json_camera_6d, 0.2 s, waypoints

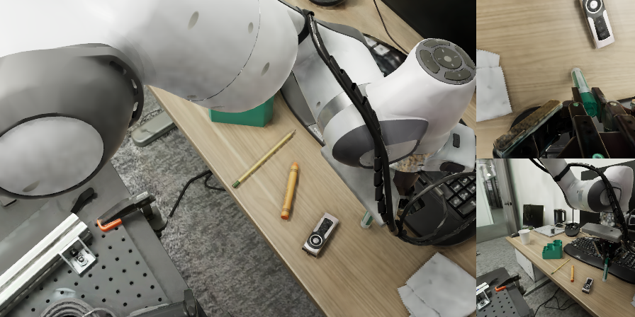R 228 69 879, 0 52 86, -53 -72 44, 18. Camera 886, 0 -52 -86
{"arm": {"position": [0.228, 0.069, 0.879], "rotation": [-0.848, 0.455, -0.274, -0.531, -0.725, 0.439], "gripper": 0.018}}

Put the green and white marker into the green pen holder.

{"arm": {"position": [0.227, 0.068, 0.877], "rotation": [-0.848, 0.453, -0.275, -0.530, -0.725, 0.439], "gripper": 0.000}}
